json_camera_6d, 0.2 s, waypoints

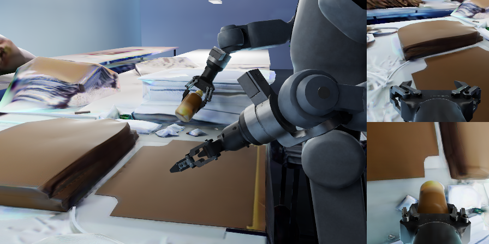R 25 -59 1358, -50 83 24, -81 -55 20, 67. L 3 88 748, -68 43 59, 56 -21 80, 103. Camera 398, -1 -97 -25
{"right": {"position": [0.025, -0.059, 1.358], "rotation": [-0.298, 0.097, -0.950, -0.811, -0.550, 0.198], "gripper": 0.067}, "left": {"position": [0.003, 0.088, 0.748], "rotation": [-0.470, -0.877, 0.098, 0.563, -0.212, 0.798], "gripper": 0.103}}

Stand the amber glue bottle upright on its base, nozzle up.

{"right": {"position": [0.033, -0.058, 1.352], "rotation": [-0.072, 0.299, -0.951, -0.889, -0.453, -0.075], "gripper": 0.025}, "left": {"position": [0.003, 0.088, 0.748], "rotation": [-0.470, -0.877, 0.098, 0.563, -0.212, 0.798], "gripper": 0.103}}
